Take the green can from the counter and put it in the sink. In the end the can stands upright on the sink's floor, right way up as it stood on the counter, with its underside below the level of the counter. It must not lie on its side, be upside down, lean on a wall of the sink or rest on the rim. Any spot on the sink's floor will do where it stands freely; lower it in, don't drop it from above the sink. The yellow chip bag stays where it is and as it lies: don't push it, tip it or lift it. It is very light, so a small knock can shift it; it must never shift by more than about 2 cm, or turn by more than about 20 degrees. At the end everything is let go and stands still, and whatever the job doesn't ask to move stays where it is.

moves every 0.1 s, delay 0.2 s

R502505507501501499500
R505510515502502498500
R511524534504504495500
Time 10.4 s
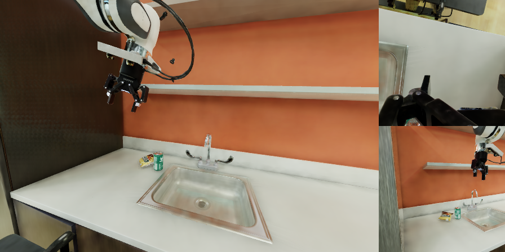C509 R439510366473596490404473506087e423434258

R515536549506506493500
R519548562507507491500
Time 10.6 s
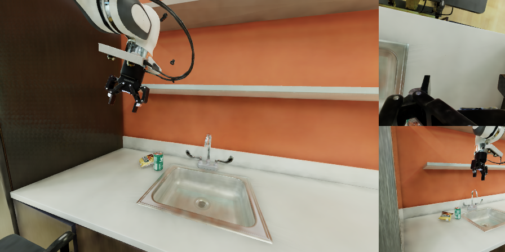C509 R440512369474596492404474507087e423434260

R521554569507508490500
R523557572508509489500
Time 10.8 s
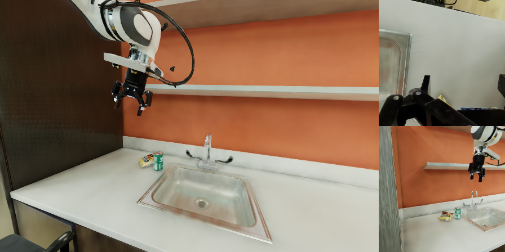C509 R442518377477597497403477509087e424433265

R524558573508509488500
R524558572508509488500
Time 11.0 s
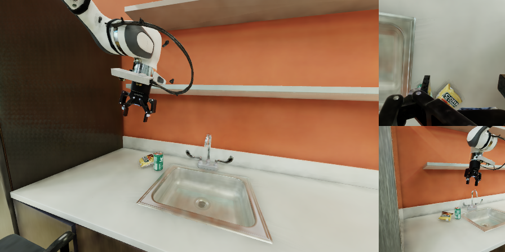C509 R445527388481598503402481512087e425433273

R524557573508509488500
R523558573508509489500
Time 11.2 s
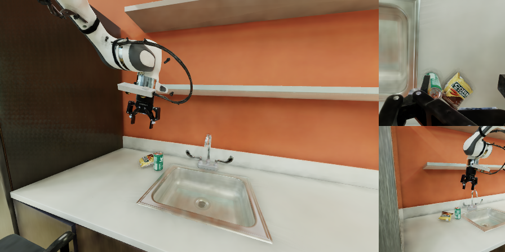C509 R449536397487599508402486516087e426434282

R522559572508509489500
R519557564508508490500
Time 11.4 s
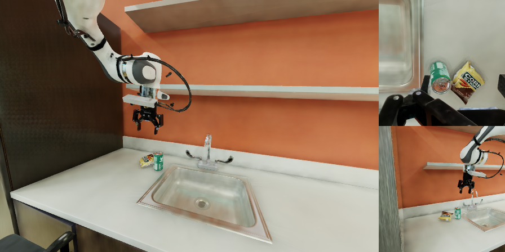C509 R452544407493599513402491519087e428436291

R516555555507507491500
R511543540505505493500
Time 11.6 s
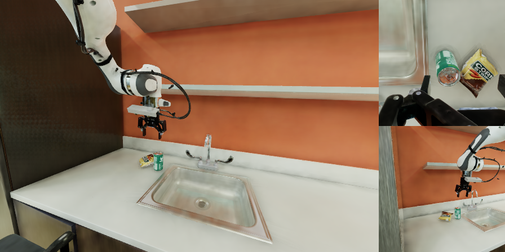C509 R455554416499598518403495523087e429439300

R507532527504504494500
R505516517503503496500
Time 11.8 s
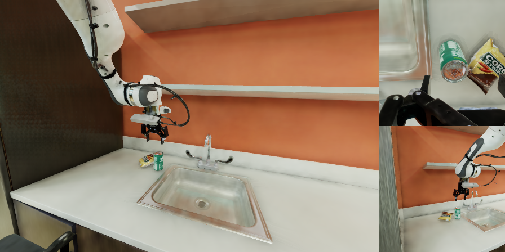C509 R456562422503598520403497526087e430442308

R504505511502502497500
R504498507
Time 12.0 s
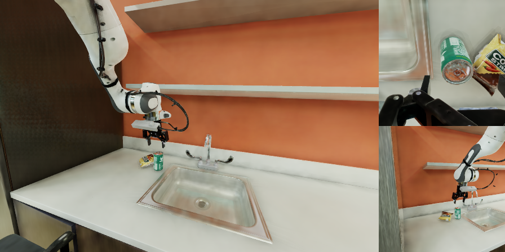C509 R457567425505598522404499527087e430444312

R504496506
R504496505
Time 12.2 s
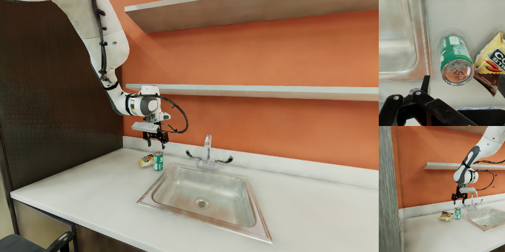C509 R457567425505597522404499527087e430445312

R503497504
R502498503
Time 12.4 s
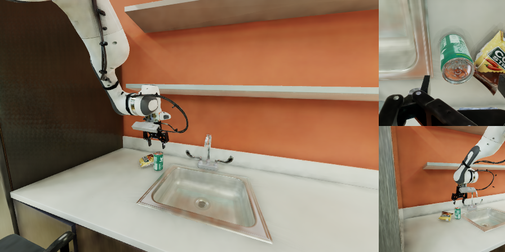C509 R457566426505597522404499528087e430445312

R501500502
hold
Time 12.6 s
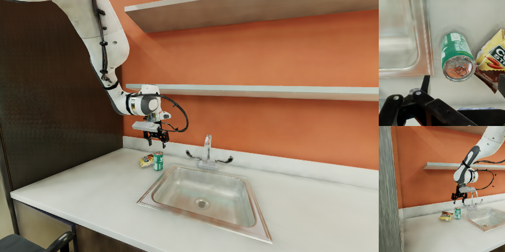C509 R458566426506597523404500528087e430445312

hold
hold
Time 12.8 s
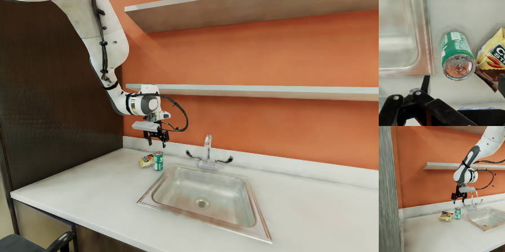C509 R457566426507597523404500528087e430445313

hold
hold
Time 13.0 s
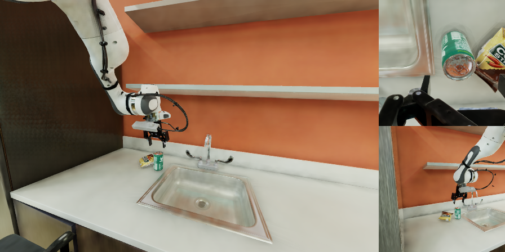C509 R458566427507597523404500528087e430445313

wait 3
R501506505
R502513511
R502531513
R502547514
R501555511
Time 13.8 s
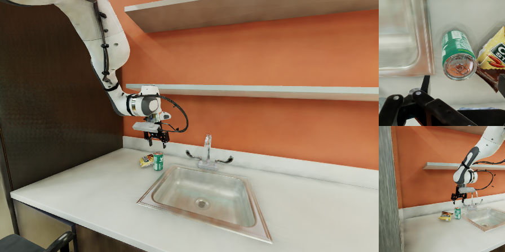C509 R458568428507597523404500528087e430447315

R500555508
R499542506
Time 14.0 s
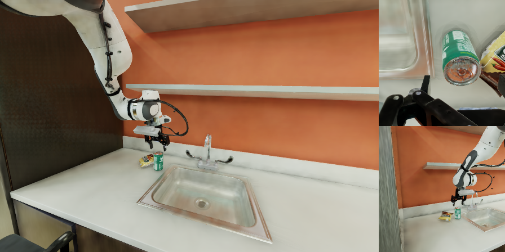C509 R459576429508597523404501528087e431450320

R498529505
R498514504
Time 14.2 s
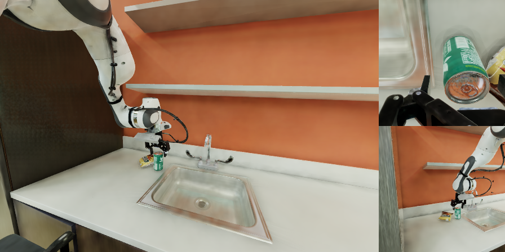C509 R459585430508597522404502528087e431453324

R497504503
R497499502
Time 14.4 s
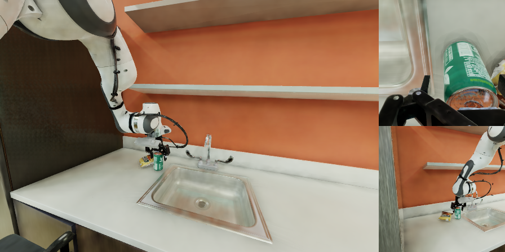C509 R459589430508597522404502528087e432455327

R497498501
R497498501501501502460
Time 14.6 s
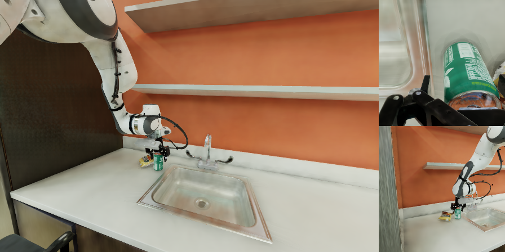C509 R459589431508597522404502528087e432456327

R497498500500501502460
R497497500500501502460
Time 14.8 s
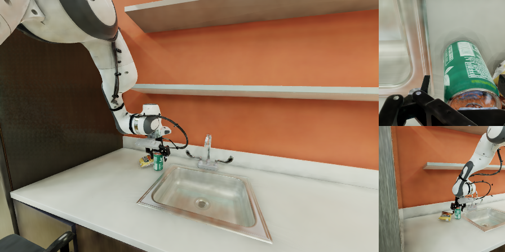C509 R459589431509597522404502528084e432456327

R497497499500501502460
R497497499500500502460
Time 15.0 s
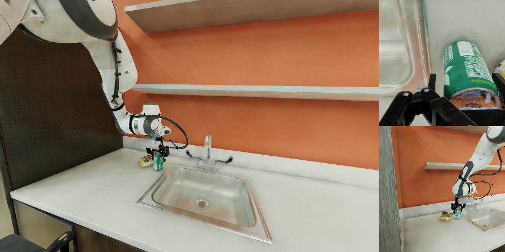C509 R459588431508597523404502528063e432456327

R498497498500500502460
R498496498500500502460
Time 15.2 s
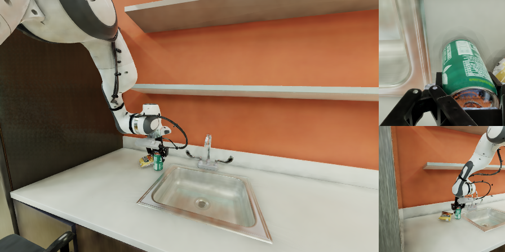C509 R459588431508597523404501528058e432456327

R499495498500500501460
R499489498
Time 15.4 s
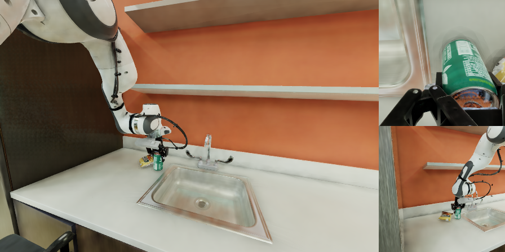C509 R459588431508597523404501528058e432456327

R499483498
R499465498
R499449497
R501436493
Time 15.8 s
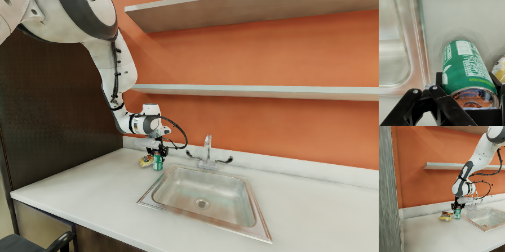C509 R459587432508597524404501528058e432455326

R502430488
R506443483
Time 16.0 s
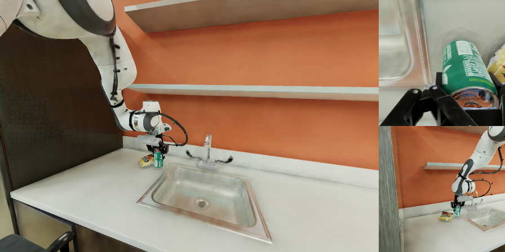C509 R459580433508597525404500529058e431453323

R509459479
R508477479497499501490
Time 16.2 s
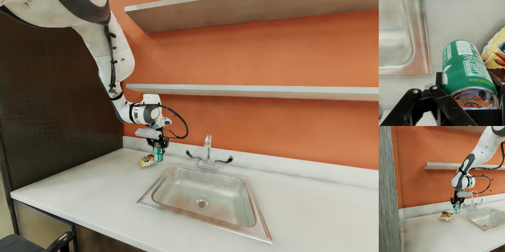C509 R459571433507597525404500529058e431449319

R506490480497499501490
R503495483497498500490
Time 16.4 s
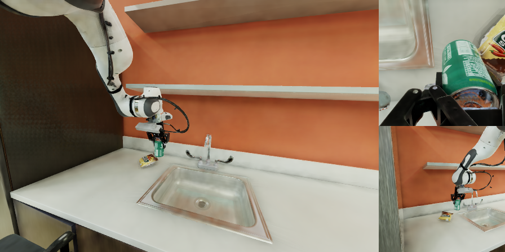C509 R460566432507597525405500530058e431447317

R501495486497498500490
R501494488498498500490
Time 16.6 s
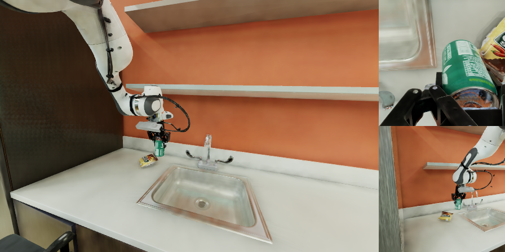C509 R461566431507597524405500530058e431447316

R501493489498498500490
R501493490
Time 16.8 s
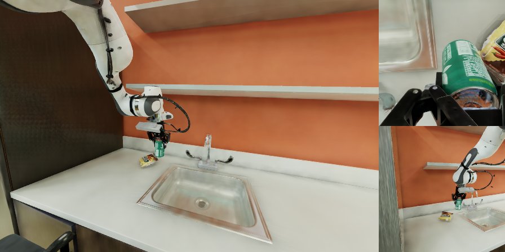C509 R461567431507597524405500530058e431447316

R501493492
R501495494
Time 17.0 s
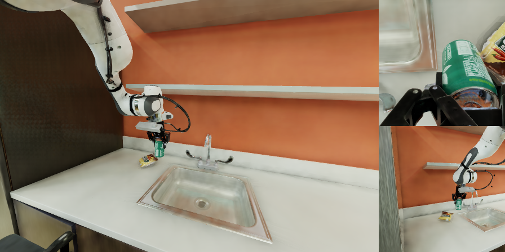C509 R461566429507597523404500529058e431446315

R501498497
hold
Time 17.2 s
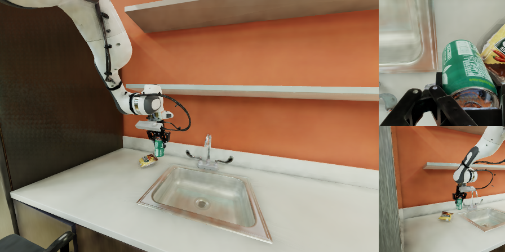C509 R461565428507597523404500528058e431446314

R500502501
R500502502
